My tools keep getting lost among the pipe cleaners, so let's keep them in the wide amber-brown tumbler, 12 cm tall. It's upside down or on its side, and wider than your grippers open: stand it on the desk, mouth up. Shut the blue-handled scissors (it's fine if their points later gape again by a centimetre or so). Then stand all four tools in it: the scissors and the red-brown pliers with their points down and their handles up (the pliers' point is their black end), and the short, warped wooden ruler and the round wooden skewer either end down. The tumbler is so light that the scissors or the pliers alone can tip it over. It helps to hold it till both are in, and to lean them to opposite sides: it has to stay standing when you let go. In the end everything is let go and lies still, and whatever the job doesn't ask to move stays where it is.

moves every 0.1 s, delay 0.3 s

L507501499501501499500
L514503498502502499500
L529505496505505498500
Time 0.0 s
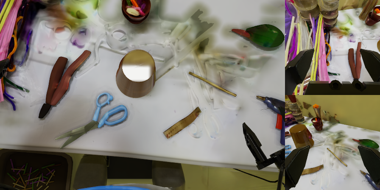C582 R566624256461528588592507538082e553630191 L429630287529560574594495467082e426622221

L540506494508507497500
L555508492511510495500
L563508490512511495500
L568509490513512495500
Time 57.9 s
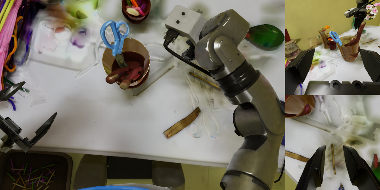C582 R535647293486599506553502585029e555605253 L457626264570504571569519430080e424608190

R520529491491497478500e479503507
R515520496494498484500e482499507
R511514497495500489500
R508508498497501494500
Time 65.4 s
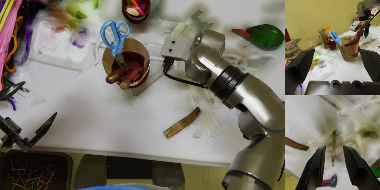C582 R541662286509599494536502593030e556604253 L457626264570504571569519430080e424608190

R505504498
R504503498
R503503497
R503503497
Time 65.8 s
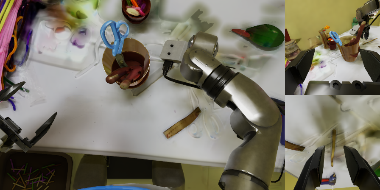C582 R544666285516598492536502593031e553606254 L457626264570504571569519430080e424608190

R503502498
R502502499
hold
hold
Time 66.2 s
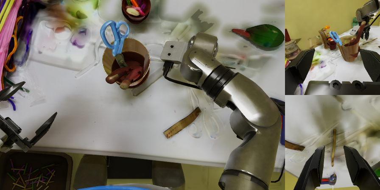C582 R544666285516598492536502593031e553606254 L457626264570504571569519430080e424608190

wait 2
R501504500
R502509500501501500500
R502517501501502499494
R501522502501502500494
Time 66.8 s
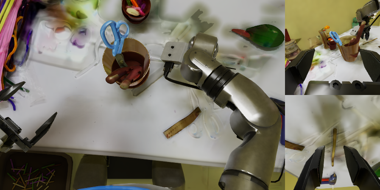C582 R545667285517598491536502593031e553607253 L457626264570504571569519430080e424608190

R501521503501502500494
R503518502
R501512502
R500508501
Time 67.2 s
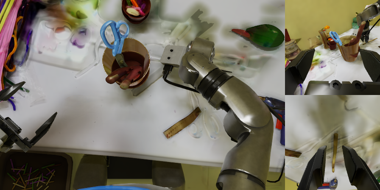C582 R545673284518598491537502593026e551610253 L457626264570504571569519430080e424608190

R499505500
R498505499
R498505498
R498505497
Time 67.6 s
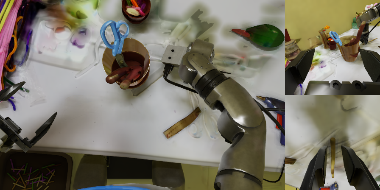C582 R546676285518598492539500592023e550612253 L457626264570504571569519430080e424608190

R497504497
R497505497
R498505497
R498505497
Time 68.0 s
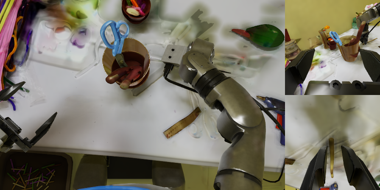C582 R546676286518598493540500592023e549612253 L457626264570504571569519430080e424608190

R498504497499498500477
R499503498499498500477
R500503498499499500489
R500503497499499500494
R500503497499499500494
R500503497499499500494
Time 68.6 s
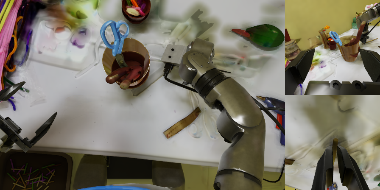C582 R546676286518598493539499592007e549612253 L457626264570504571569519430080e424608190

R500503497
R500503497
R500503497
R500503497
R500501497
R500500497
R500496497500500501494
R500492497500500502494
R497486499500500504494
R494481501501501506494
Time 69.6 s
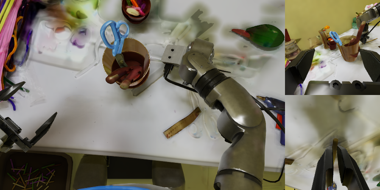C582 R546676286518598493538499593007e549612253 L457626264570504571569519430080e424608190

R487472504503500510494
R480465506505500514494
R470456508508499519494
R464449508509498524494
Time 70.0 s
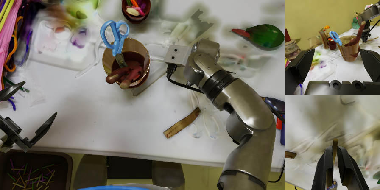C582 R547672285515599494538500593007e554610252 L457626264570504571569519430080e424608190

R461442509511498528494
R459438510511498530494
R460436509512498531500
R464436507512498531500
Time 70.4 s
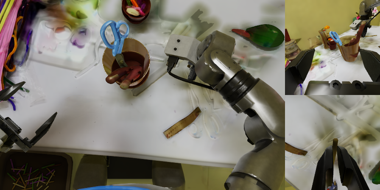C582 R539658287494600502538500592004e560605250 L457626264570504571569519430080e424608190

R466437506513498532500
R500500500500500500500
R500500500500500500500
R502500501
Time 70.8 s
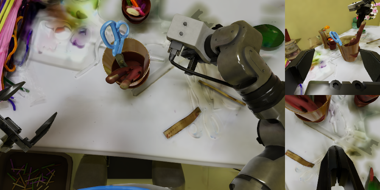C582 R528638291461591516537500593000e564601247 L457626264570504571569519430080e424608190

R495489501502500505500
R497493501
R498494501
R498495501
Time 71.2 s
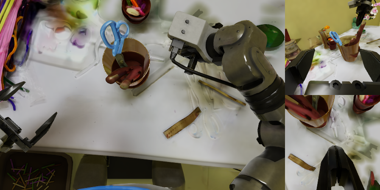C582 R527637291458589516537501593000e565602247 L457626264570504571569519430080e424608190

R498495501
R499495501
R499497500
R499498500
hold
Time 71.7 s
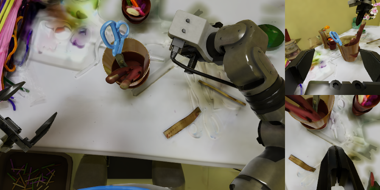C582 R526636291457589516537501593000e565602247 L457626264570504571569519430080e424608190

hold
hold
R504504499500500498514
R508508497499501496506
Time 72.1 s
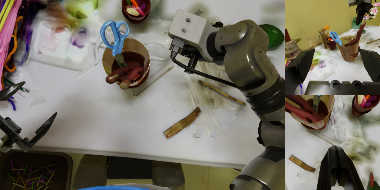C582 R526636291456588517537501593000e565601247 L457626264570504571569519430080e424608190

R517519493496501491505
R524528490494502488500
R534538487492503483513
R539543486491504481511
R541547485491504479514
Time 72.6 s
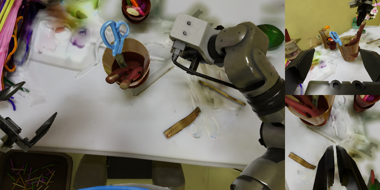C582 R529639290461591515538501593006e566601246 L457626264570504571569519430080e424608190

R541547485491505478509
R535542488492504479509
R529537489492504481506
R521528492493503485500
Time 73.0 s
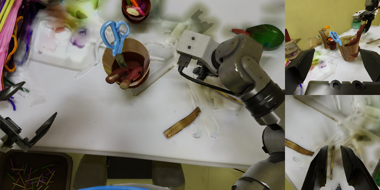C582 R540651285479597507542502591021e567603244 L457626264570504571569519430080e424608190

R515520495495502489500
R509511498498501493500
R506506499499500496500
R504502499
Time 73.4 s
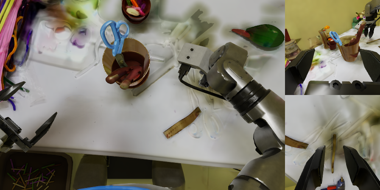C582 R549664281501600498546502589030e564606246 L457626264570504571569519430080e424608190

R503502499
R502502499
R503501499
R502501499
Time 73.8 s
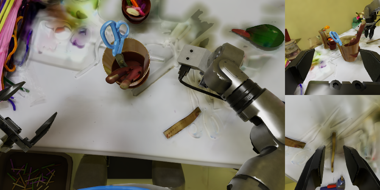C582 R550666281504600496546501589030e563607246 L457626264570504571569519430080e424608190

hold
hold
hold
hold
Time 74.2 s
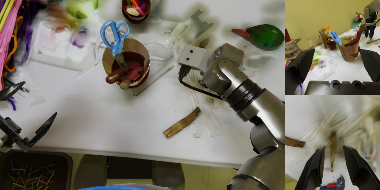C582 R551666281505600496546501589030e563607246 L457626264570504571569519430080e424608190

R502505499
R503509499500501500500
R505517498500502500495
R506522498500503500495
R505521499500502500494
R504518500501502500495
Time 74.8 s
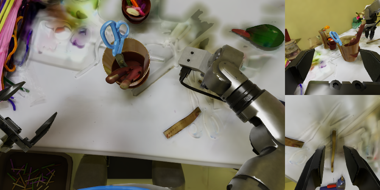C582 R552668280506600496546501589030e563608246 L457626264570504571569519430080e424608190

R502513501501501500495
R501509501
R501504501500500500494
R500503500500500500494
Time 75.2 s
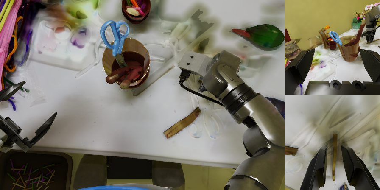C582 R553675280506600496548501587023e562612245 L457626264570504571569519430080e424608190

R499503498500500500494
R499503497499500500494
R499503498499500501495
R499503498499500501495
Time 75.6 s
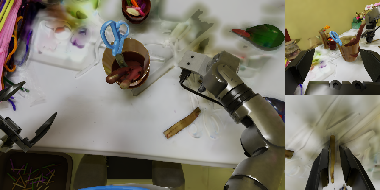C582 R554676281506600497549500587015e561613245 L457626264570504571569519430080e424608190

R499503498499500500495
R499503497499500500495
R499503497499500500495
R499503497499500500495
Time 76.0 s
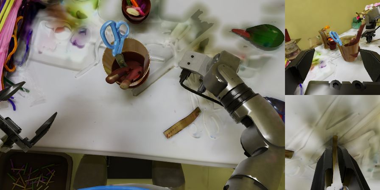C582 R554676281506600497549500587008e561613245 L457626264570504571569519430080e424608190

R499503497499500500507
R499502497
R499503497
R499503497
R499502497
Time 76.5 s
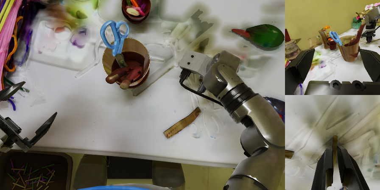C582 R554676281506600497549500587007e561613245 L457626264570504571569519430080e424608190

R499502497
R499503497
R499503497
R499502497
R499501498500499501500
R500500498500499502500
R499497499501500504500
R500494499502500505500
R500493500502501505500
R498493503502500504500
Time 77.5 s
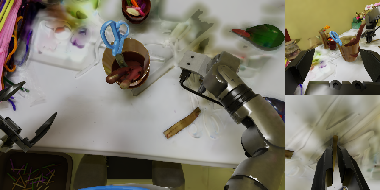C582 R554676281505600497548500588007e562613244 L457626264570504571569519430080e424608190

R497495503502500503500
R499497501
R499498501
R499498501
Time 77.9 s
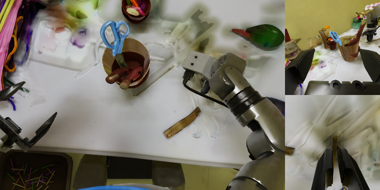C582 R554675280502600499549500587007e564612243 L457626264570504571569519430080e424608190

R500498501
hold
hold
hold
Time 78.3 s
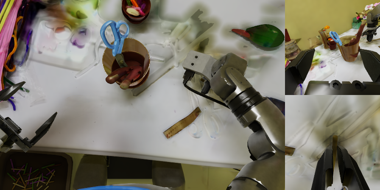C582 R554674280501600500548500587007e564612243 L457626264570504571569519430080e424608190

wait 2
R500497500
R500494500
R500488500
R499483501
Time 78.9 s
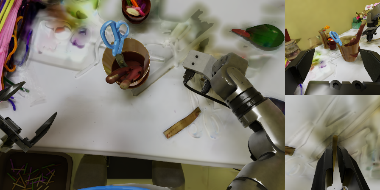C582 R554674281500600500549500587007e564611242 L457626264570504571569519430080e424608190

R496476502500500501500
R494471502501500503500
R488467503502499506500
R483465504503499509500
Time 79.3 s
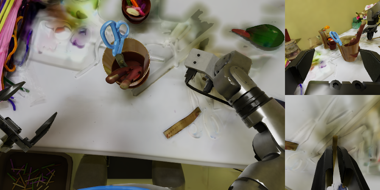C582 R554670281500600500548500588007e566609242 L457626264570504571569519430080e424608190

R475463507506498514500
R470462509507498517500
R465459511509497520500
R464458512509497522500
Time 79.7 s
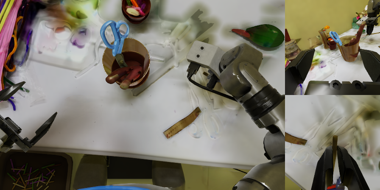C582 R551658282493600503548500588007e568604242 L457626264570504571569519430080e424608190

R465457512511497523500
R466457512511497524500
R468458511511497524500
R469458511511497524500
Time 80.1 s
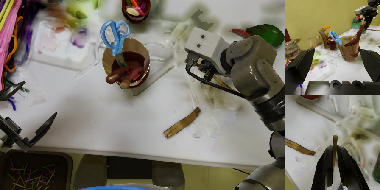C582 R540645286470595513545502589007e569602242 L457626264570504571569519430080e424608190

R470460510511497524500
R471460510511497524500
R471462509511497524500
R470463509511498524500e488519506
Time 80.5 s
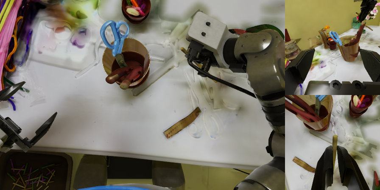C582 R529631289445580522541503591007e569603241 L457626264570504571569519430080e424608190

R468467508511499524500e483523507
R467469508511499523500
R467472508511500521500
R464474507511500521500
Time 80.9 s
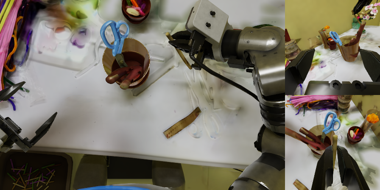C582 R517618292423557528536503593007e566608243 L457626264570504571569519430080e424608190

R466479505509500518500
R471483504508500515500
R479489502506499511500
R484492501505499508500
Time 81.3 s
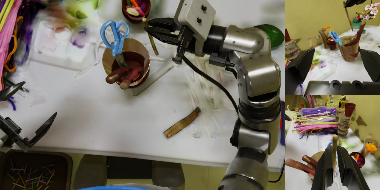C582 R505609295411531534536501593007e558616245 L457626264570504571569519430080e424608190

R491496501503500504500
R495498500
R497500499
R497500498
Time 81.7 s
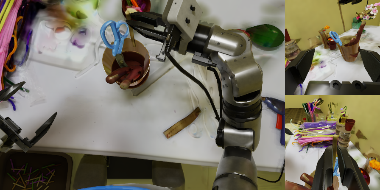C582 R498605296408517535536499593007e553620246 L457626264570504571569519430080e424608190

R497500498
R497500498
R498500498
R498501499
hold
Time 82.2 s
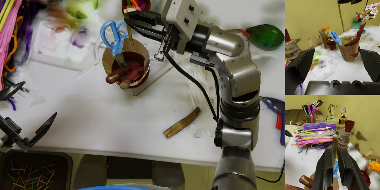C582 R497604296408515536536499593007e552620246 L457626264570504571569519430080e424608190

hold
hold
hold
hold
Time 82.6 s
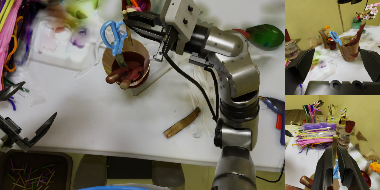C582 R497604296408515535536499593007e552620246 L457626264570504571569519430080e424608190

R502505499500499502500
R504510497501499503500
R507521495503499505500
R508527494504499506500
R506533495505498506500
R504536496505498505500
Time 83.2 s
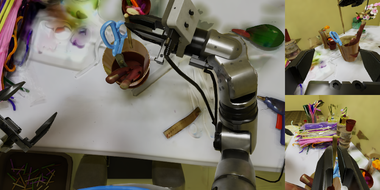C582 R498608295407513535536501593007e552623243 L457626264570505571569519430080e424608190

R501538498504499502500
R499539499
R497536500
R498534499
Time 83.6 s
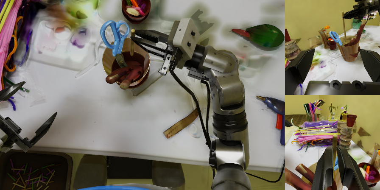C582 R501621294407506535536500593007e552630235 L457626264570505571569519430080e424608190

R498526499
R498521498
R498514498
R498509498
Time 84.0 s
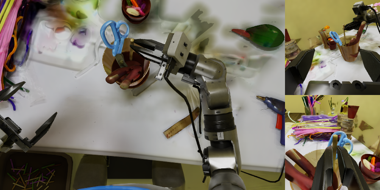C582 R500633294407505536536499593007e549632232 L457626264570505571569519430080e424608190

R499504498
R498501498
R498500498500498500515
R498500498500499500515
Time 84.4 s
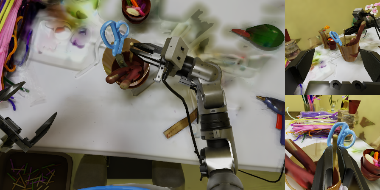C582 R500638294407506536536498593007e548633232 L457626264570505571569519430080e424608190

R498499498500499500509
R499498499
hold
hold
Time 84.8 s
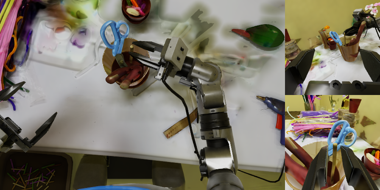C582 R500639294407506535535499594020e547633232 L457626264570505571569519430080e424608190

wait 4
R505499498500499500500
R509499497500499499500
R518499493501497496500
R525499490501495493500
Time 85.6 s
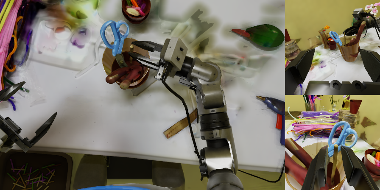C582 R500638294406506535535498594021e548633231 L457626264570505571569519430080e424608190

R532503484502492488500
R534506480502489485500
R534512477503486480506
R533515476504483477506
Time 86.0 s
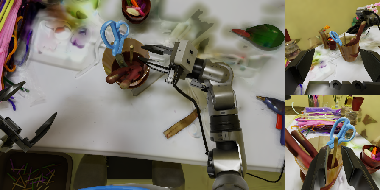C582 R506639291405512530530495595021e553631230 L457626264570505571569519430080e424608190

R533520475504482474507
R533523474504481473505
R533524474504482472506e522478498
R534524474504482472505e522476496
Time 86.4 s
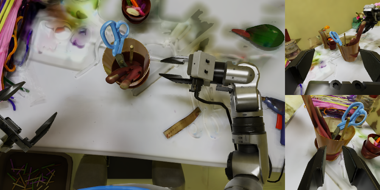C582 R518643282407535513509487599027e561626229 L457626264570505571569519430080e424608190

R533524473503481472506
R530522474504481474500
R533524475504481472506
R534524476504481472500e513480495
